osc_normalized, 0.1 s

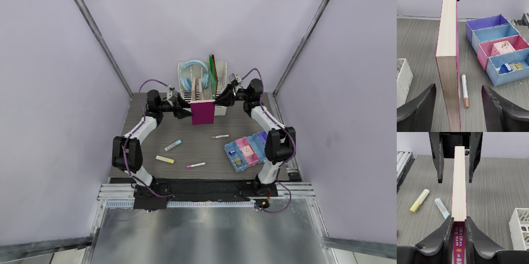R 383 -61 340, -7 100 3, 100 7 -3, 12. L 365 68 296, 4 -100 0, -100 -4 3, 46. Camera -167 10 966, 50 2 -86, 0 -100 -3

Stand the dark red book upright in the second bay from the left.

[0.000, 0.000, 0.000, 0.000, 0.000, 0.000, 1.00, 0.001, -0.015, 0.000, 0.000, 0.000, 0.000, -0.01]
